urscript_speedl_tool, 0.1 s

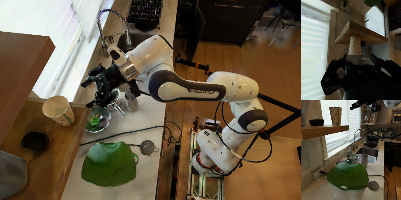R -233 560 339, -84 43 -34, 37 1 -93, 85. Camera 1197, 0 86 50, 100 0 0

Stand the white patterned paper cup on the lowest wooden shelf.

speedl(in_tool([-0.002, -0.005, -0.002, 0.00, 0.00, 0.00]), a=5)
rq_move(0)
